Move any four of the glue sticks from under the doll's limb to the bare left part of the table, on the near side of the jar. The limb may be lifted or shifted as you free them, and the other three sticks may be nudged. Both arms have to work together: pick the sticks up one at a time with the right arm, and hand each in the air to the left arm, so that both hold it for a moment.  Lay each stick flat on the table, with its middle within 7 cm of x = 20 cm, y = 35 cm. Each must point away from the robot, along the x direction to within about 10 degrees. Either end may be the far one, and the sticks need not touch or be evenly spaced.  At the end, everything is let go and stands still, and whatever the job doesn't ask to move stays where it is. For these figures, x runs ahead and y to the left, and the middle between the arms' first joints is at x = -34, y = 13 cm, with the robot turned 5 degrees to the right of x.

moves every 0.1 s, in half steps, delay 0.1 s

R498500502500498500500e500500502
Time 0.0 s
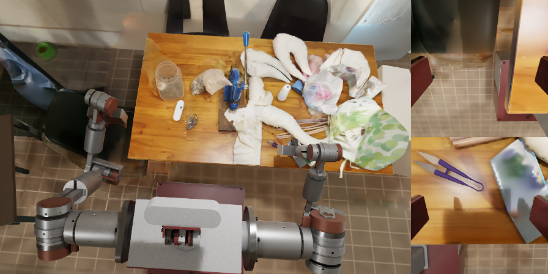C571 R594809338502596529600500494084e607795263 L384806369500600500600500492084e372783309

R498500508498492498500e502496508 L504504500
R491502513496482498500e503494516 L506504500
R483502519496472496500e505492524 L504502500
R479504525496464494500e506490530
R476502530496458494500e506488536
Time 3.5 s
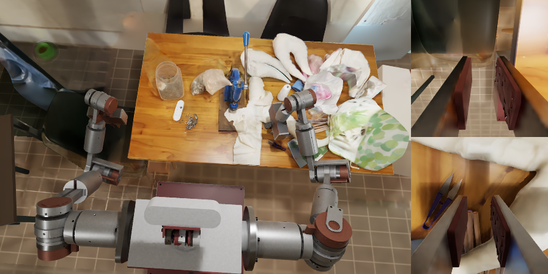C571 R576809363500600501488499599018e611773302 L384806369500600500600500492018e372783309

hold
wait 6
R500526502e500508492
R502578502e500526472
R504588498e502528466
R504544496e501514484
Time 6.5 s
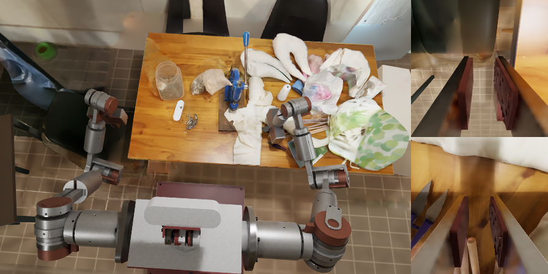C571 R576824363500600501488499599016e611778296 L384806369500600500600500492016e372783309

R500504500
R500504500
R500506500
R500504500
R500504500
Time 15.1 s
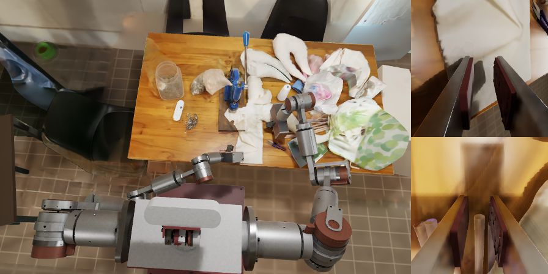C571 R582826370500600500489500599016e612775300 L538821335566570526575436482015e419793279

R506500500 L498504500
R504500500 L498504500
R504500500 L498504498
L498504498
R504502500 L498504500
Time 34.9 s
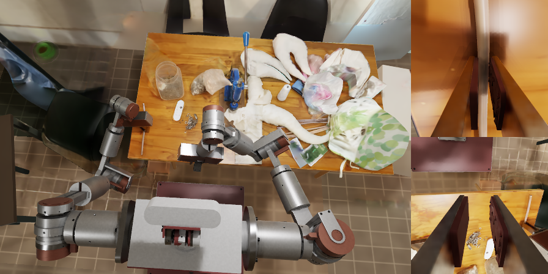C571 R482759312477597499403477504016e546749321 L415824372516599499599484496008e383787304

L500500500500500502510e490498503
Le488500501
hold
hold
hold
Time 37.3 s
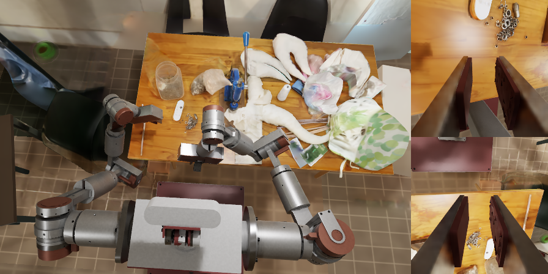C571 R482759312477597499403477504016e548750320 L440786366540591512592460498018e396782310

R505508514498506500500e510506501
R521526549494524502500e540522502
R548552595488546503500e576544499
R584584631484564501500e610562491
R629614650482578499500e637572480
R680642653484586493500e656576460
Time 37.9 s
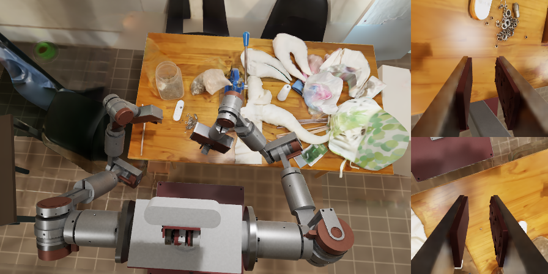C571 R495773334475597499412478543016e565759319 L440786366540591512592460498018e396782310

R725660637485588485500e663570444
R755664601487582481500e658560428
R766654564491574477500e643548419
R752630531492562474500e624532422
R699594504493546478500e590518438
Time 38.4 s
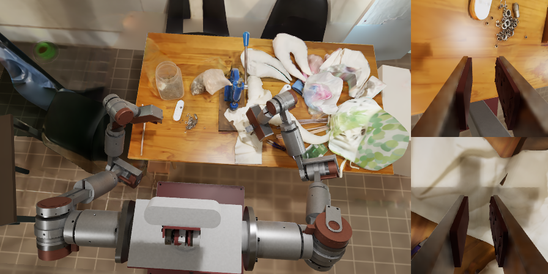C571 R557813362491600502464495593016e603775304 L440786366540591512592460498018e396782310

R626554494495528484500e554508461
R548518495500508494500e521502485
R508502500
hold
hold
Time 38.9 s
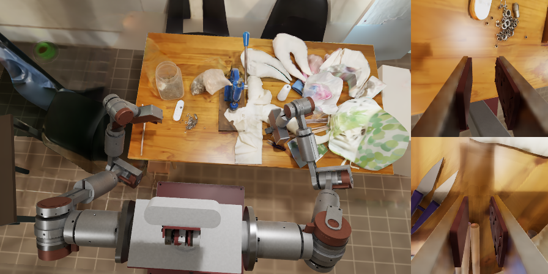C571 R580823362501600500481500598016e615777296 L440786366540591512592460498018e397782310

hold
L508506502e502502498
L532518504500498498500e508506492
L562534506e515512481
L590550505502496496500e520516473
L614562497502496494500e526522464
L634570490504498494500e534522458
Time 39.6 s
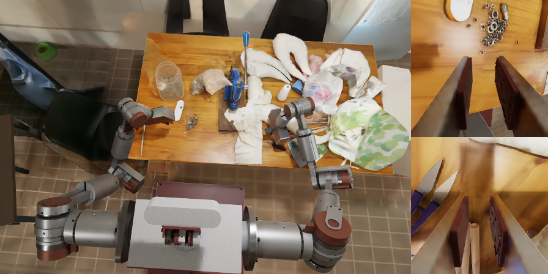C571 R580823362501600500481500598016e615777296 L456794368542590515591458500018e400784306

L651574479508498492500e537522452
L662572462509500489500e539522448
L667566448511502487500e541520445
L668558434513506485500e541516445
L663546420513508485500e539512448
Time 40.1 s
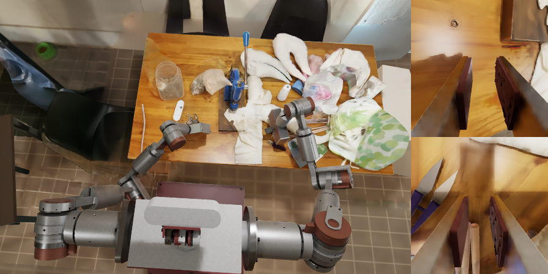C571 R580823362501600500481500598016e615777296 L499813359551583522586449496018e410790293

L649530415511510483500e537508452
L633516414511512483500e533506456
L608506423509508485500e526504462
L578502439507508488500e518502471
L546500463504506492500e509502483
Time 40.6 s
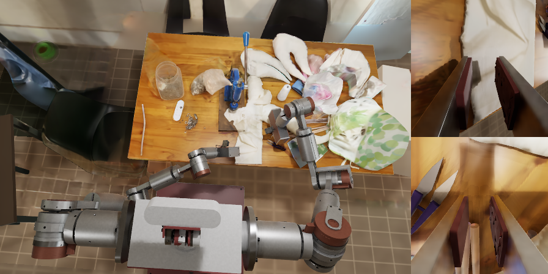C571 R580823362501600500481500598016e615777296 L534819338564573525577438483018e418792282

L517500485e504500494
hold
hold
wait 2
R504506500 L500504500
R508512498 L498510500
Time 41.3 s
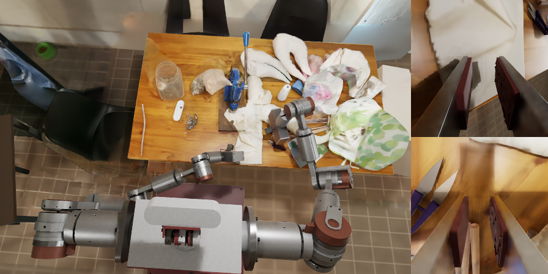C571 R580823362500600501480499598016e615777295 L538819335566571524575436481018e419792280

R510512497498502500500 L498510502
R508510500 L500508502
R504506500 L500506500
R506504500
R508500502
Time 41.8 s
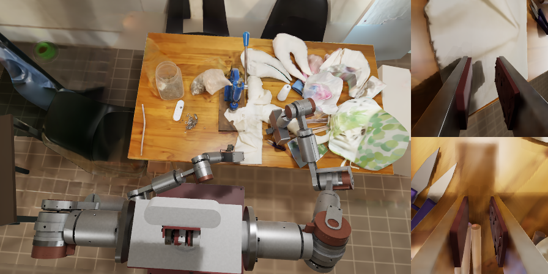C571 R581825362500600500481500598016e615778295 L538820335566571524575436481018e419792280

R510500501 L500502500
R510500501
R508500502 L500502500
R506500502 L500504500
R506500502
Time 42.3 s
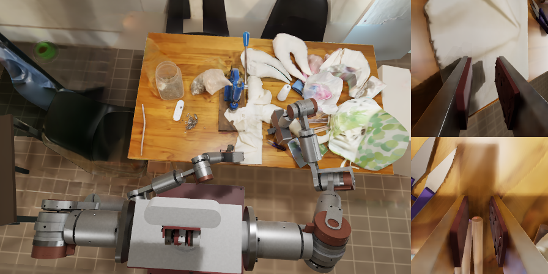C571 R584826362500600500481500598016e617778294 L538821335566571524575436481018e419792280

R506502500
R506500500
R506500502 L500502500
R504500502
R504502500
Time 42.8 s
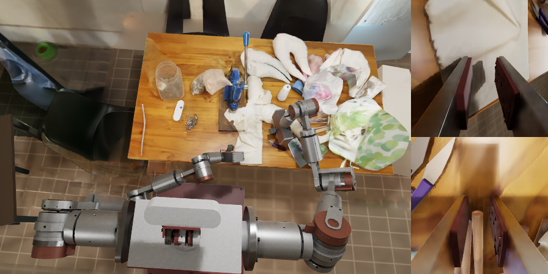C571 R585826362500600500481500598016e617777294 L539821335567570524574436481017e419792280

R504502500
R504500500
R504500502
R506502502
R504502500
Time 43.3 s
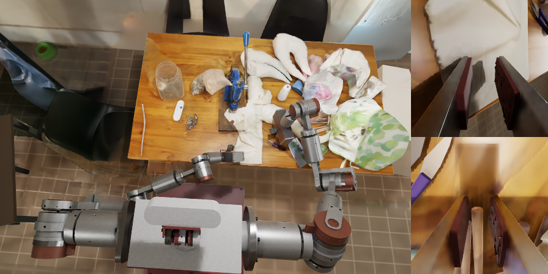C571 R586826363500600500481500598016e618777294 L539821335567570525574436481017e419792280

R504502500
hold
hold
hold
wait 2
R500500500500500500483
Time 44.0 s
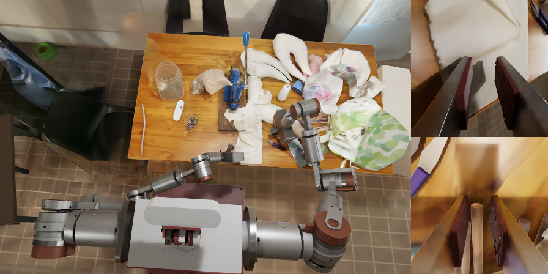C571 R587826363500600500481500598016e618777294 L539821335567570525574436481017e419792280

R500500500500500500483
R500500500500500500493
R502500500500500500493
R500500500500500500493
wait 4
R490494499
R478490497500500504493
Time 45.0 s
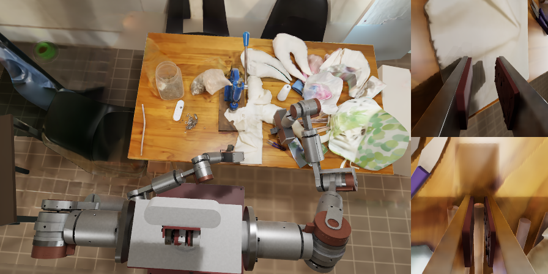C571 R587826363500600500481500598007e618777294 L539821335567570525574436481017e419792280

R474490496
R480492495498500504493
R480492495
R476490495500500504493
R474490496500500506493
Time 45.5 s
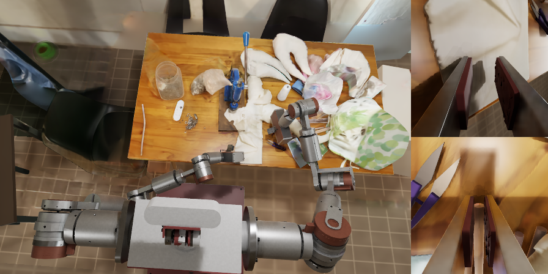C571 R582824362497600499482500598007e616777294 L539821335567570525574436481017e419792280

R480492497
R478490497498500504493
R474490496
R472490494498500504493
R480490495500498506493
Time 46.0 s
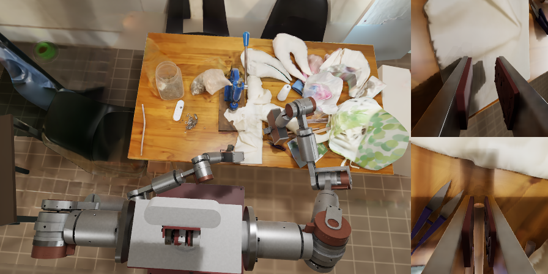C571 R575821360493600498482500598007e613778295 L539821335567570525574436481017e419792280

R478494499
R474498500500502500493
R470500498
R470500498
R474498500
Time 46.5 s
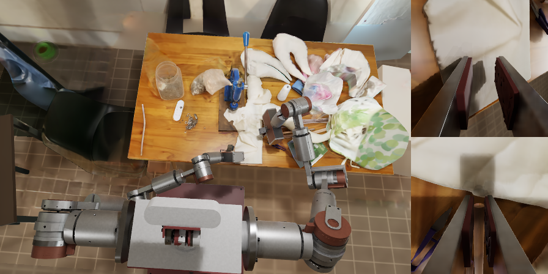C571 R569820360492600498482500598007e610779297 L539821335567570525574436481017e419792280

R474498500500502502493
R472498500
R472498498
R472500498500502500493
R474500500
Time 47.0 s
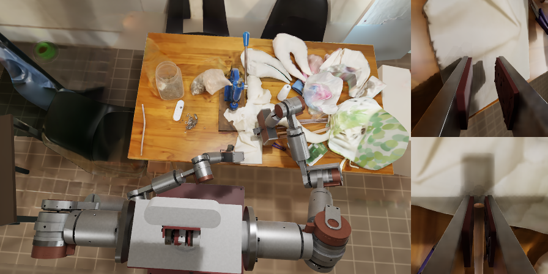C571 R562820360491600499484500599007e605779298 L539821335567570525574436481017e419792280

R472498500
R472496498498502502493
R472496498
R472496498
R474496500500500502493
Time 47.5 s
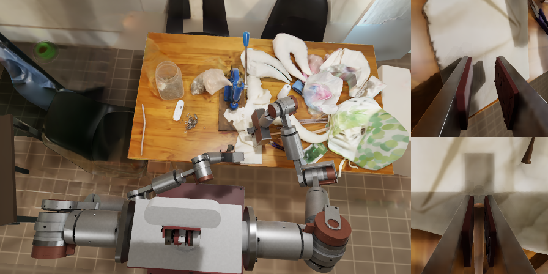C571 R554819359490599498485500599007e600780299 L539821335567570525574436481017e419792280

R474496500
R472496498500502502493
R470496498
R470498500
R474498500500502502493
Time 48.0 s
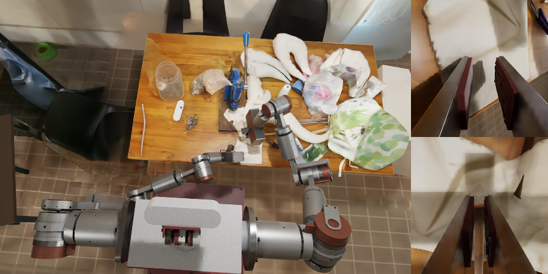C571 R547818359488599498486500599007e595780301 L539821335567570525574436481017e419792280

R462482498498504508493
R448468497499506514493
R444464499499506516493
R444464499499504514493
R454468497500502504493
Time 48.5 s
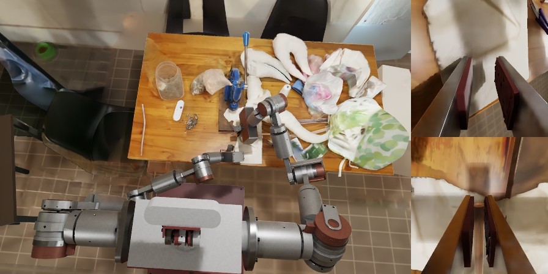C571 R535812359479598498491500600007e589779302 L539821335567570525574436481017e419792280

R464472498500500494493
R480484499
R494494500
hold
hold
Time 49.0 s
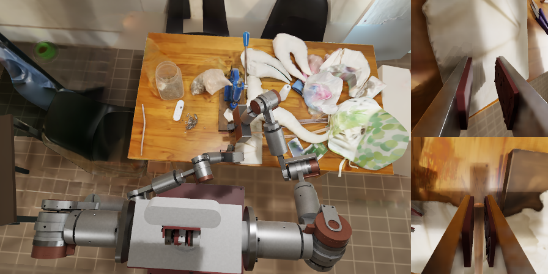C571 R528806358479598499491499600007e583777305 L539821335567570525574436481017e419792280

hold
L496488498
L492472496
L461454490496498508500
L431436486493496514500
L421432487493498514500
L421434487493498514500
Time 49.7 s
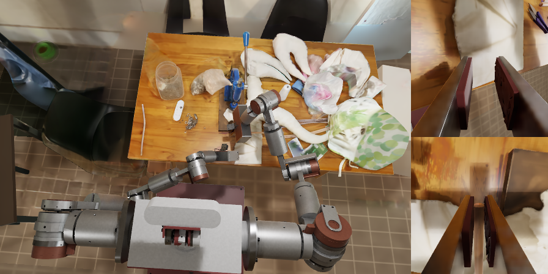C571 R528806358479598499491500600007e583777305 L528811333561576523580441485017e419792282

L423434489491498517500
L423432493491498517500e503476554
L424430505491498517500e502468570
L423430519493498516500
L428434530489498523508
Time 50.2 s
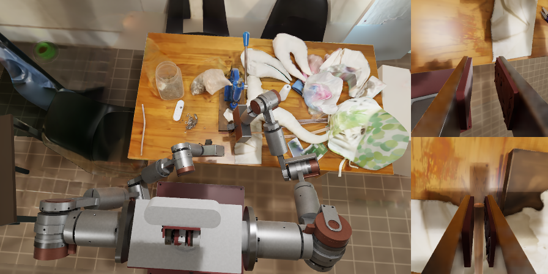C571 R528806358479598499491500600007e583777305 L506793331547587517588454491017e420785295

L434432538486500527508e504414624
L441428552486500527510e494398629
L446428561488500527508
L450426565488500527510
L454428565487500525508e493388587
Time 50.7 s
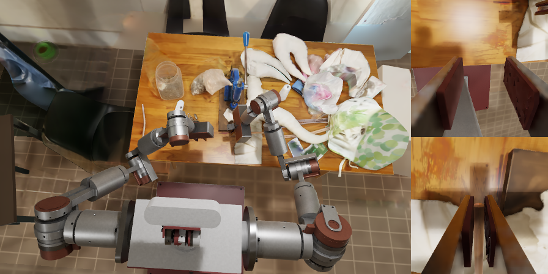C571 R528806358479598499491500600007e583777305 L487773345521598503598479497037e422763321

L474458540495500514500e491434551
L493486512
hold
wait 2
R490482473504486498493
R479462445508472496493
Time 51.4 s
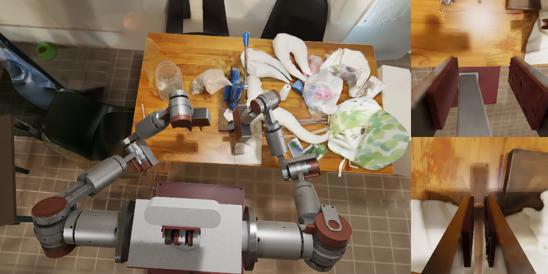C571 R528805356481598499488499599007e582777306 L484767350515599501599485497039e421751330

R474456437508466496493
R474454437508466498493
R474454439510468497493
R474456439510466495493
R472456440508466496493
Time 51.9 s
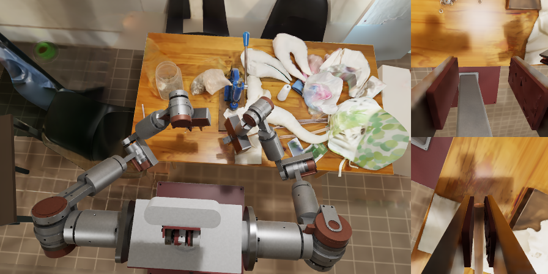C571 R522794341484599501460493591007e579776307 L484767350515599501599485497039e421751330

R472456440508466496493
R469458444508466496493
R465458448508468496493e472470528
R470476464506474498493e485474523
R479494479506480500493
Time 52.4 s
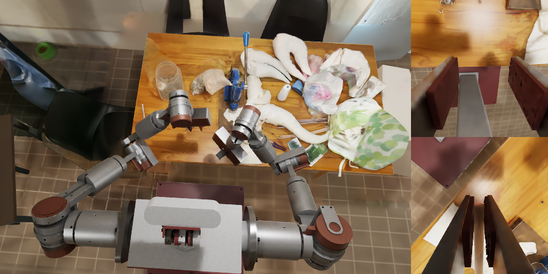C571 R513783326487599503434489574007e571771311 L484767350515599501599485497039e421751330

R479498481504484500493
R479500481504484498493
R487500489502490498493
R485500491500488502493e507488512
R477500487502480504493e509486513
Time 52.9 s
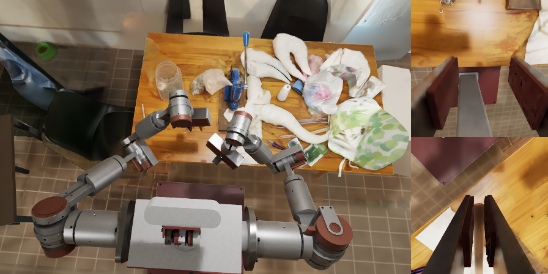C571 R508783321488599504424488564007e568770312 L484767350515599501599485497039e421751330

R475498487502480504493
R483500491502486502493
R481500491502486502493
R475500491500482502493
R473500492500480502493
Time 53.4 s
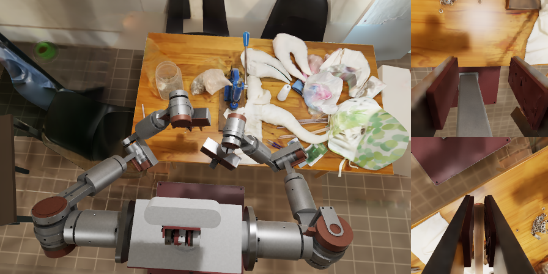C571 R503783319485599504415485550007e568768314 L484767350515599501599485497039e421751330

R479500491502484502493
R480498493502486504493
R476498495500484504493
R472500496500482502493
R476500495502484502493
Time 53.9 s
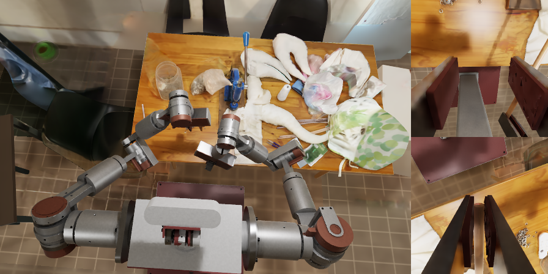C571 R496783317482598502408482536007e565766315 L484767350515599501599485497039e421751330

R466484494502476504493
R451470493502468506493
R445464491502466506493
R445464491504466506493e450474505
R470480496502482502493e466490498
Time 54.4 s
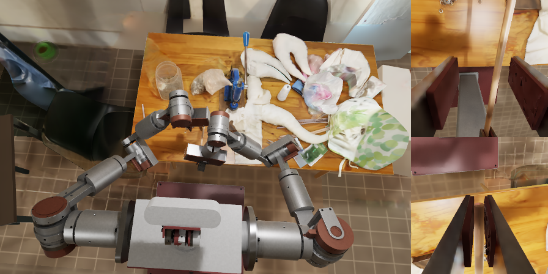C571 R485777315478597499403478509007e559761318 L484767350515599501599485497039e421751330

R492494496
hold
hold
hold
R500484500
R502468500
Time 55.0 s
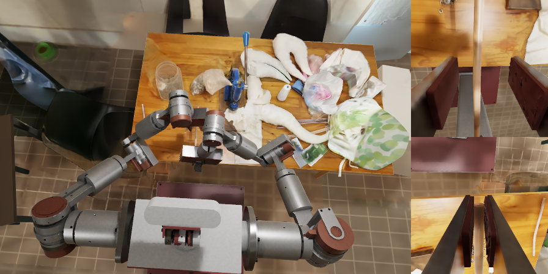C571 R482775315477597498403477504007e555759318 L484767350515599501599485497039e421751330

R502464502
R502464500
R500480500
R498494500
hold
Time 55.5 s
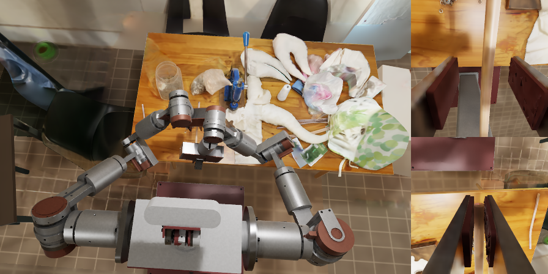C571 R483768315477597499403477505007e552755320 L484767350515599501599485497039e421751330

hold
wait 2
L500500500498504498460
L500498500498510498460
L500498500498506500480e479486517
L500500500498502500492e481488515
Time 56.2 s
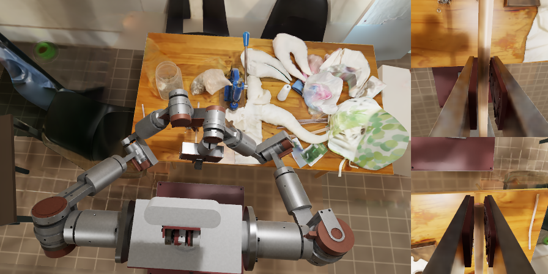C571 R482768315477597498403477504007e552755320 L485767350516599499599484495008e421751330

L498500502500502500492
L500500500500502500492
hold
hold
hold
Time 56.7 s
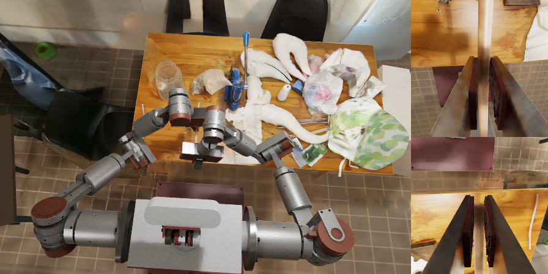C571 R482768315477597499403477504007e552755320 L485767350516599499598484494008e419750332

hold
hold
hold
R500500500500500500527
R502500500500500500527
R500500500500500500514
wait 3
R500496496
R500490492
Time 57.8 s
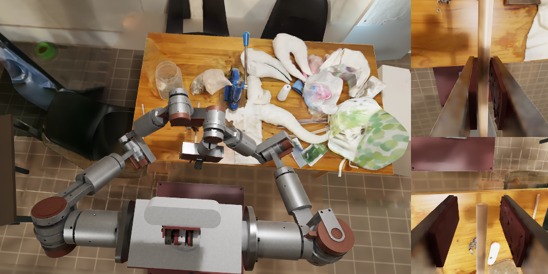C571 R483768315477597498403478505033e552754320 L485767350516599498598484493008e419750332

R501478490
R501468486
R499464488500500502482
R499464490500500502482
R500480494500500500493
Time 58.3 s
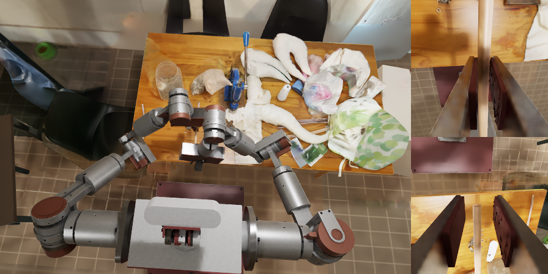C571 R483760312477597498403477505020e548751320 L485767350516599498598484493008e419750332

R498496500
R500500500
hold
L496504506500500498492e496508498
L483520521500500494492e484524493
L464542538498498492492e469544484
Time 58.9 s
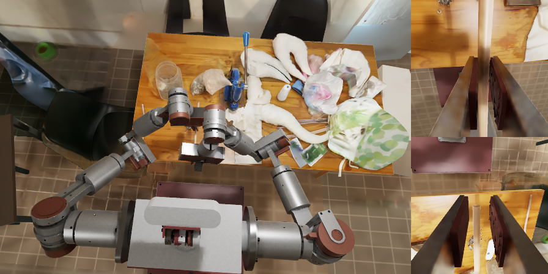C571 R483759311477597498403477505016e547750320 L483768351517599498598483493008e417751331

L445564553496496492492e460562474
L424584563497494490492e450574465
L400600562500490492492e441582453
L377614556500490498492e438582444
L359622547500490502492e438578438
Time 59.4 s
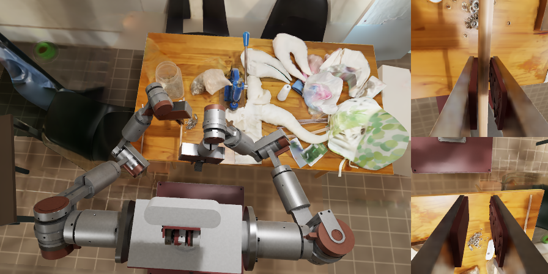C571 R483759311477597498403477505016e547750320 L463789367524597498597476497008e405769323

L348622531500490506492e440572436
L353612515501492510492e444560437
L368594500499494512492e455548445
L393570494499496510492e465534456
L436540496500498506492e478520473
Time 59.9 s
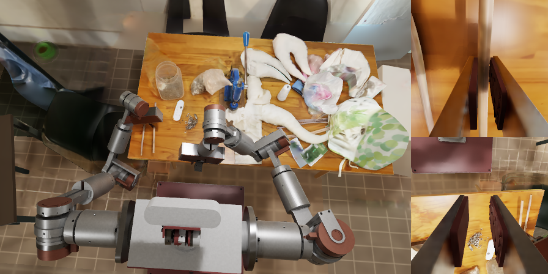C571 R483759311477597498403477505016e547750320 L426817372518598500598482503008e391784308

L476516497e491508489
L494504498
hold
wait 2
L500508500
L502514500
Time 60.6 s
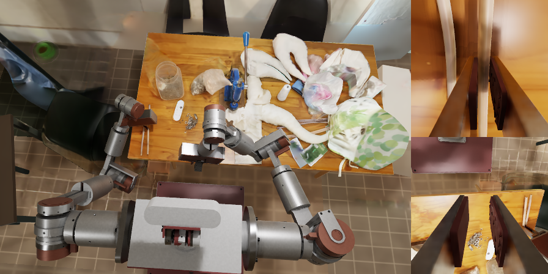C571 R483759311477597498403477505016e547750320 L420821372516599501599484504008e388787305

L502516500
L500518500e480502497
L500510500e476500501
hold
L498500500500500500514
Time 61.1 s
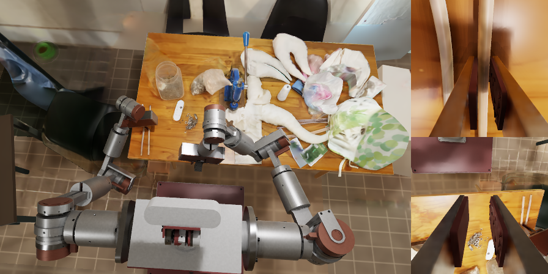C571 R483759311477597498403477505016e547750320 L421824372516599501599484503008e386787304

L498500500500500500509
hold
hold
hold
hold
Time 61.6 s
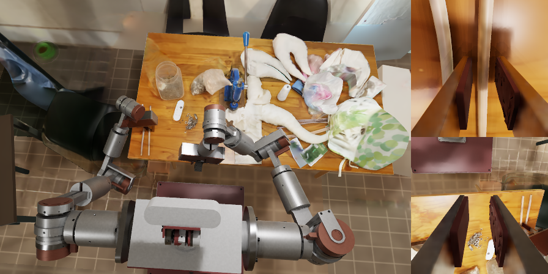C571 R483759311477597498403477505016e547750320 L421824372516599501599484503018e386787304

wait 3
L500480500
L502460500
L528440496504500492500e503488518
L552428491507500486500e511492513
L557424489509502483500
L559424488509502483500
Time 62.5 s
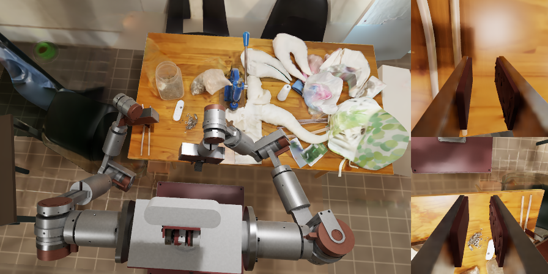C571 R483759311477597498403477505016e547750320 L427811371523597504597477503017e388785307

L560422490509502483500
L560422490509502483500e521486517
L559424488509502483500e513484519
L559422488509504483500
L534456494505502490500
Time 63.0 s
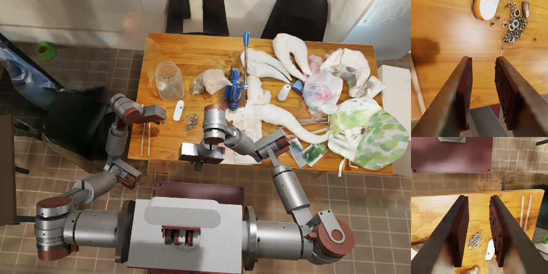C571 R483759311477597498403477505016e547750320 L443790368538592511593462499017e395782310

L508490500e496498504
hold
hold
hold
hold
